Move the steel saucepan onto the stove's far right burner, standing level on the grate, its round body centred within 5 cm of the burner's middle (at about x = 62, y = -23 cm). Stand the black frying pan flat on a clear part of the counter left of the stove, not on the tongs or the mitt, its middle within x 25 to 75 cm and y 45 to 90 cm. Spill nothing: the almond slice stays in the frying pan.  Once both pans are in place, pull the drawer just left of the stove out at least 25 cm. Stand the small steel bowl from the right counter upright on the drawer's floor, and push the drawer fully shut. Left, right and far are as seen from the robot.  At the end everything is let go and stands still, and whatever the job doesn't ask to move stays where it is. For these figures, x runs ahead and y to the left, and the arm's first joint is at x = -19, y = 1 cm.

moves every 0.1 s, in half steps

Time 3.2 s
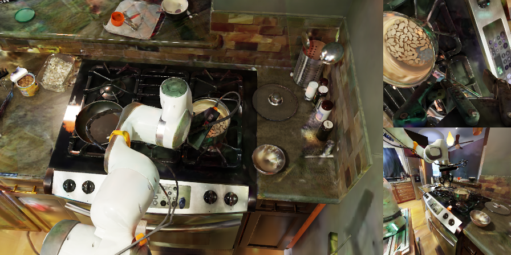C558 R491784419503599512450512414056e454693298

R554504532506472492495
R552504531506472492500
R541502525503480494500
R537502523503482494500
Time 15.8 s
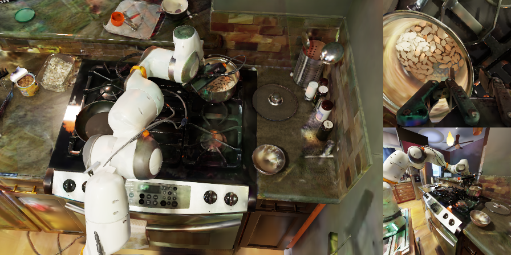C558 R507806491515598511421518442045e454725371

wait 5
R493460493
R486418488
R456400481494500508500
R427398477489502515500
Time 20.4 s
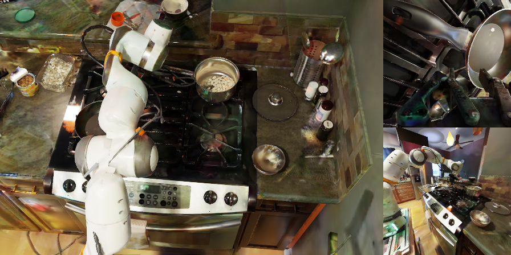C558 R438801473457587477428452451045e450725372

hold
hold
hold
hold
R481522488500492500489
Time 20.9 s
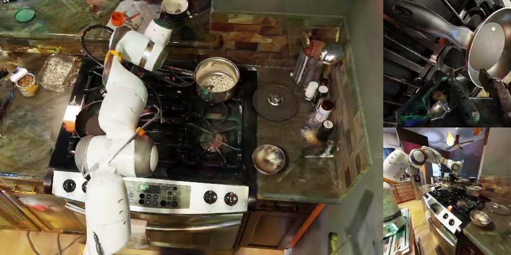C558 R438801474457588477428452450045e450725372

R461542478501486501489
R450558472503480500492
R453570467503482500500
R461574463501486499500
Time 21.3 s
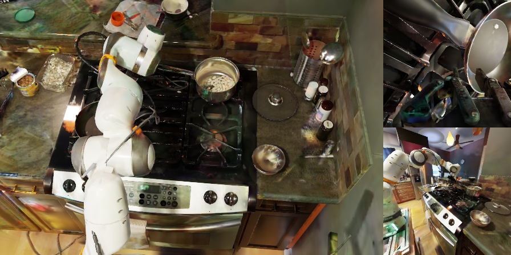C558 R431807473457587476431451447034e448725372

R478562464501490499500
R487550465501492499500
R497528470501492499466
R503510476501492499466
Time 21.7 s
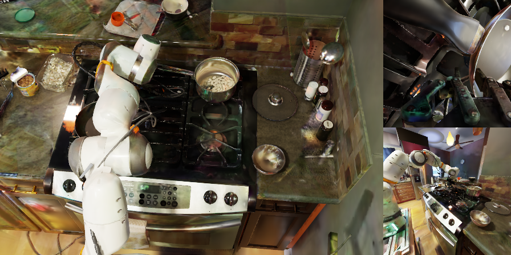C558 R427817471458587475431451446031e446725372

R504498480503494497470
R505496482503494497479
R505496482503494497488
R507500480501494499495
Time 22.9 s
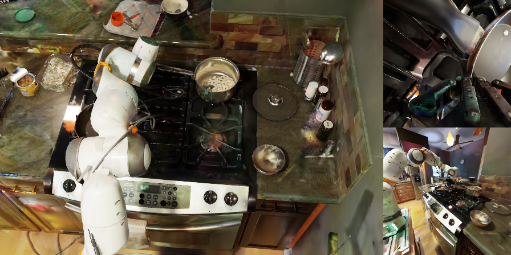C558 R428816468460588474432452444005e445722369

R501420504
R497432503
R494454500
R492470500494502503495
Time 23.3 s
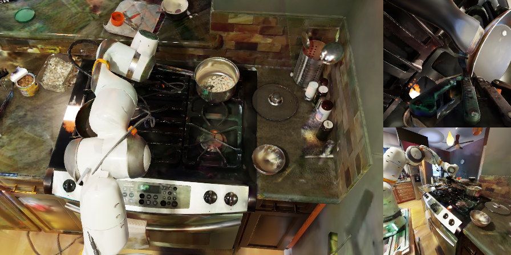C558 R429809468461589476433455442005e446720368

R492478500494504503495
R491480502494504503495
R493486504
R496492504
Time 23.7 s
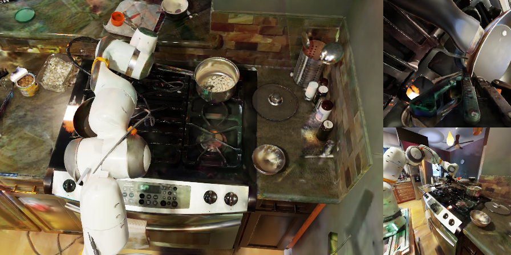C558 R428806467460588474432453443005e446720368

R497500506
R498504507
R500506506
R498504504
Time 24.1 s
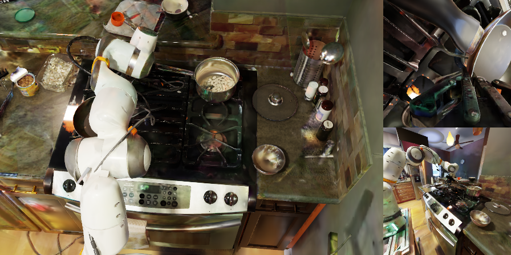C558 R428806468460588474432453444005e446721368

hold
R496498501
R497496500
R497496500
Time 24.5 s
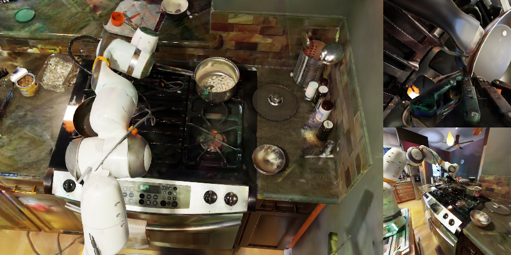C558 R428807468459588474432452444005e446721369

hold
hold
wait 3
R472502493501514501495
R447502489501530501495
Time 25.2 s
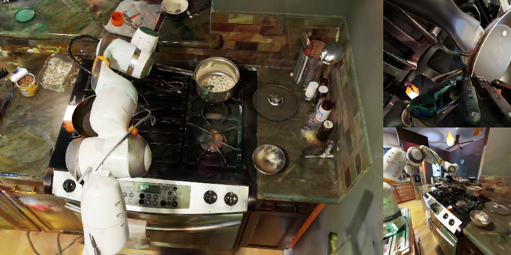C558 R426806469458587475431451446005e445720368

R423502484501544499495
R410502476502552496495
R405498467502554496495
R407496463503556497495
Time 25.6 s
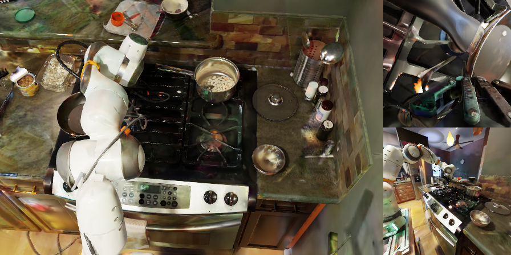C558 R415807469454587484422451461005e442716364

R413496461503556497495
R418496458503558497495
R421496458503558497495
R421496458503558497495
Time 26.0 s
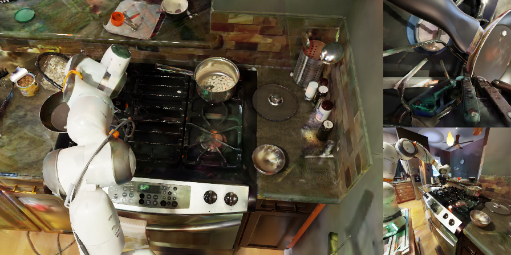C558 R398808467451587498414451487005e438709355

R423496460503556497495
R422496462503556497495
R424496464503556497495
R424494467503558497495
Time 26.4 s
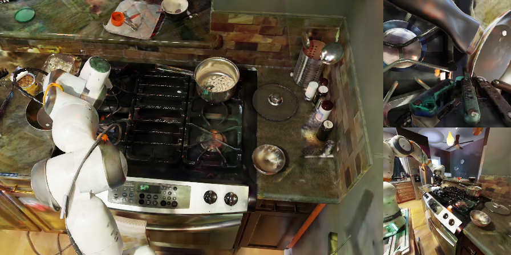C558 R384808463453588510413452511005e434705349

R425492468504558499495
R426492470504556499495
R428490471506556497495
R431490471506554495495
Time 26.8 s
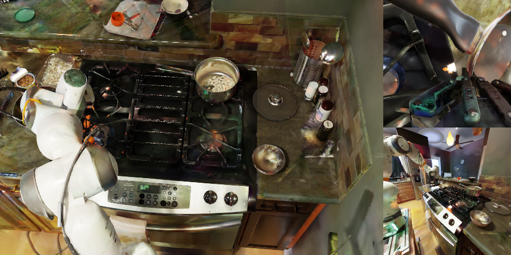C558 R372809461456588521419452533005e430704345

R430490474506554495495
R429490475507554496495
R436510480509548498495
R441530486509542498495
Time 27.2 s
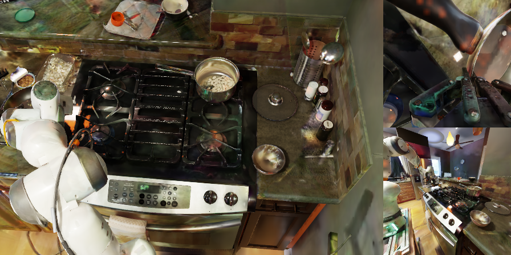C558 R357810456466589531431454556005e424704342

R452544492509534498495
R470558503509522498495
R483560511510512496495
R494554514511506498495
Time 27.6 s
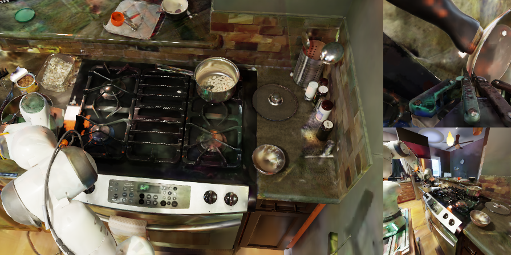C558 R352820454470589534438455564005e418707343

R495542515511502498495
R492530512510502499495
R490516509511500501495
R487508509510500502495
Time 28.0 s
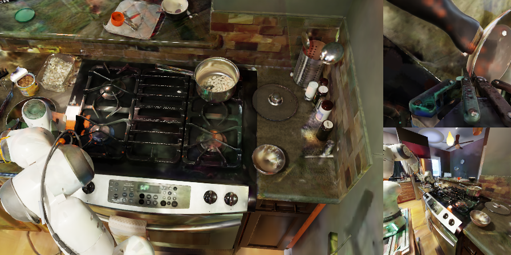C558 R352827454472590535438456565005e415710346

R487504509510500502495
R488504511510500502495
R491502511510500502495
R492506510510498502495
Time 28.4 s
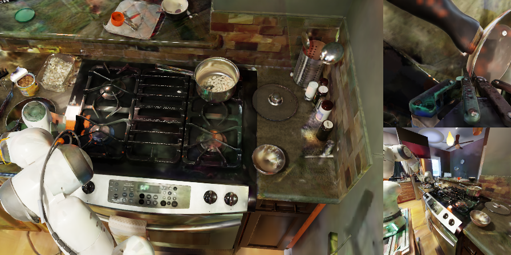C558 R351828454472589536438455564005e414711347

R492512510507498502495
R494514508507498502495
R495512507507498499523
R498512507507496499523
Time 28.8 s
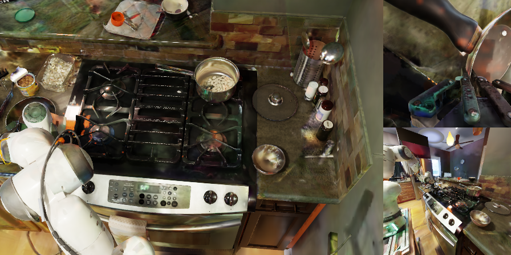C558 R351829455471589536440454565011e414711348

R498510504506496497521
R498508504507496499512
R498508504506496497500
R500510503506496497500
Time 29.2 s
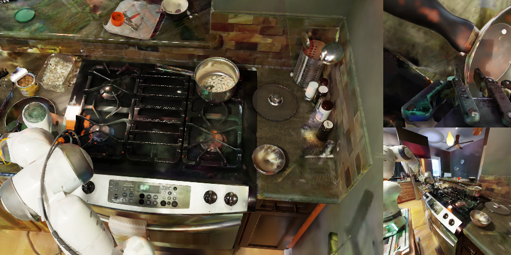C558 R351829455471588537440453565028e414711348

R500510503506496497500
R500508500504496499500
R499504499
hold
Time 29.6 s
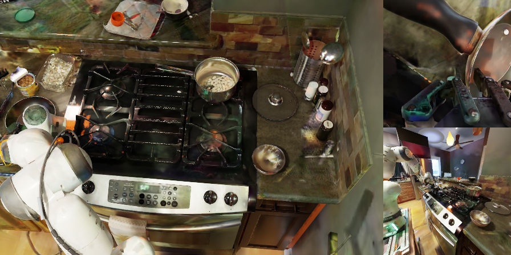C558 R350831456471588539438452563028e413712348

hold
R503498497
R503498497
R503498497
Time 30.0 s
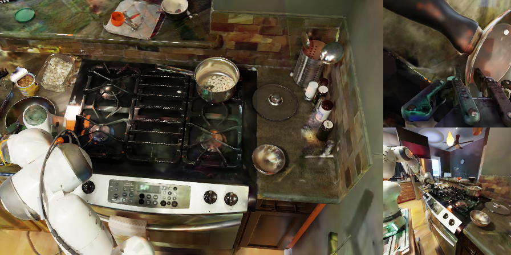C558 R350831456471588539438452562028e413712348

R503498497
R502498496
R502498496
R502498496
R503498497
R503498497
R501496499
R501496499
R501496499
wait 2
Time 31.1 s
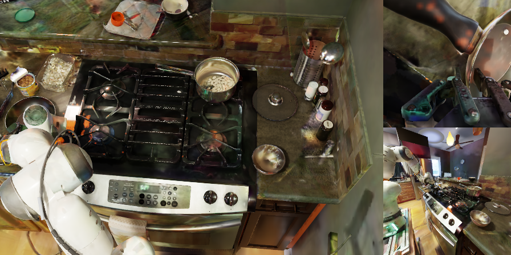C558 R351830456471588539439452563028e414712348

hold
hold
hold
R511464479500496497512
R520426460502492496512
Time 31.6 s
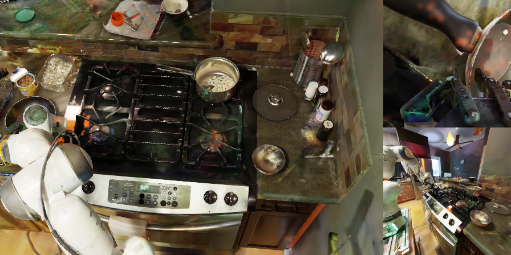C558 R351829455471587539438452562035e415711347

R521414440502478490508
R519418423502466485500
R515436416501456480500
R514452417501452477500
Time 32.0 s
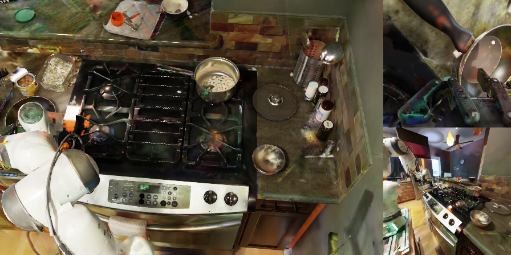C558 R352818448469588537428453552039e421704339

R511464423503450476500
R508468425504450475500
R505472425505450473500
R505474422507450475500
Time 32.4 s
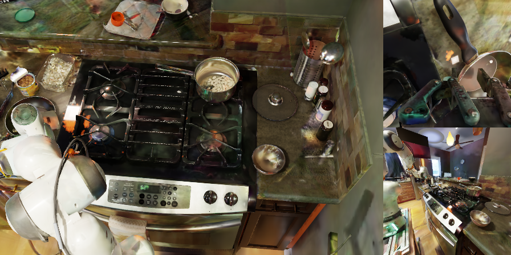C558 R353812436471590531412462527039e427699332

R505480420508452473500
R507486418511452474500
R508494414514454474500
R508500411515454472500
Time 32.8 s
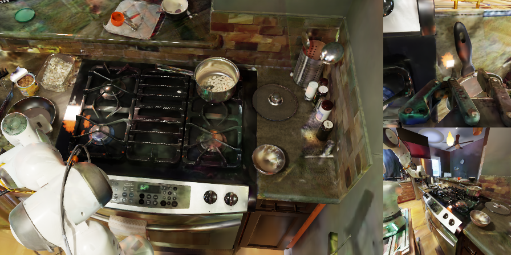C558 R352811424475592530404473502039e432696326

R510508410518456473500
R507514410521458473500
R507518410524462476500
R504522412524466478500
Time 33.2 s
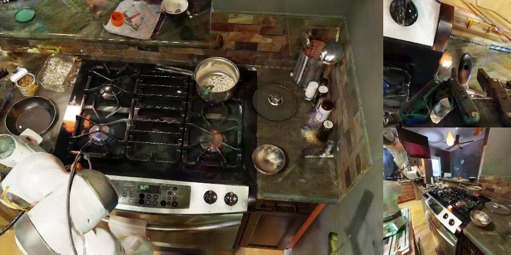C558 R354813412481592533403487479039e435694321

R501528415525466480500
R498530421525468480500
R493534433528468480500
R490534444528468480500
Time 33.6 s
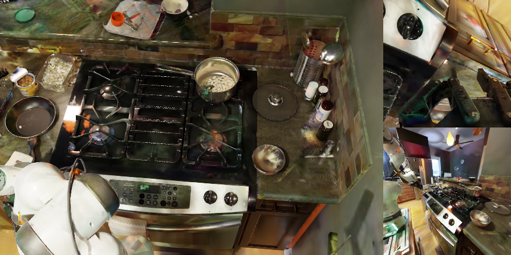C558 R353820396485589542410506456039e437693317

R483538461528468477500
R479542474527468476500
R471550489528470474500
R462560497527470473500
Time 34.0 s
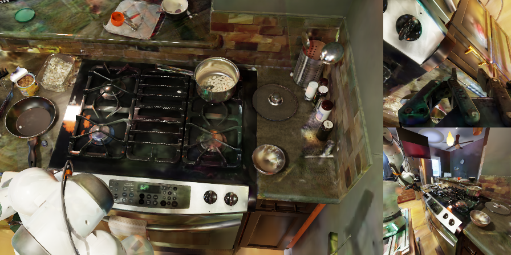C558 R353826389488585551423524441039e434694318

R450566510528470472500
R438568521528470472500
R426572532528468472500
R420578537528468472500
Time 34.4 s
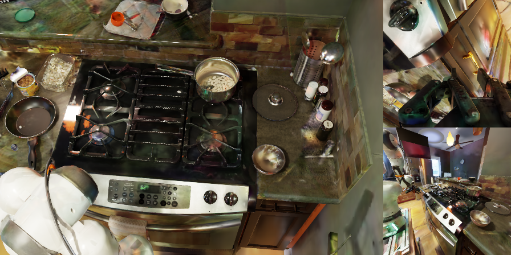C558 R349835388491580560440544433039e424697324

R419582542528468472500
R417586543528468472500
R415586543528466472500
R415586543528464472500
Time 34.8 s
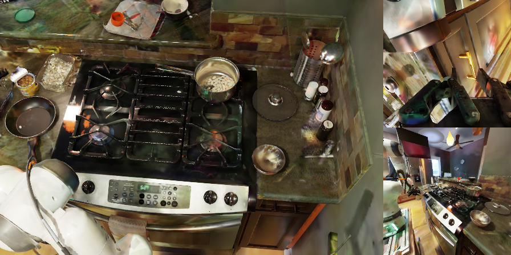C558 R341845392493573568460560431039e412704331

R430566536522474480500
R436562534521476481500
R440554535519478482500
R442550534519478482500
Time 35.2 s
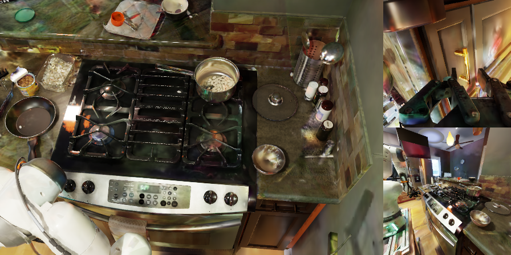C558 R336852394492569572474569432039e403711335

R451540529516482488500
R453538526515484489500
R458534525515486489500
R461530525515486492500
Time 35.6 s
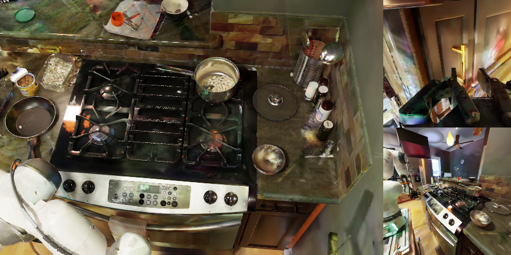C558 R332857395491565575486574434039e398716337

R463528525513488494500
R465528524513488494500
R466526525513490494500
R466526523513490494500
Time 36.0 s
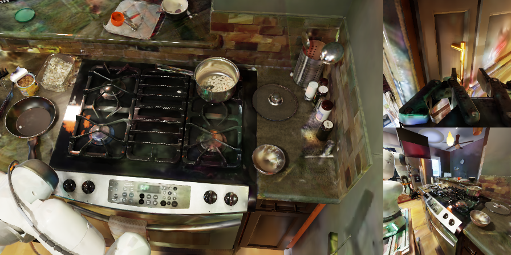C558 R330860396490563577492576436039e395718338

R468524521512490495500
R472520520509492498500
R475514520508494500500
R478510520508496500500
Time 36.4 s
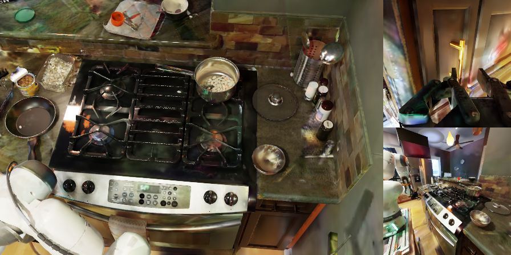C558 R329861397490563577495577437039e394720338

R479508519507496502500
R479508516507496502500
R482510513507498502500
R488510508
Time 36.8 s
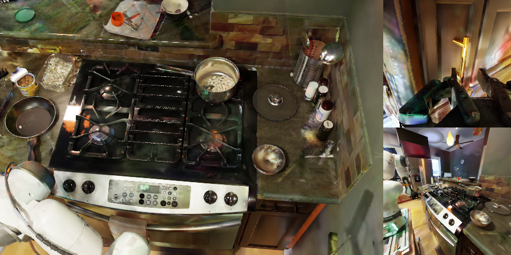C558 R327862399488560579497579439039e392722338

R493506504
R497502500
hold
R503496500
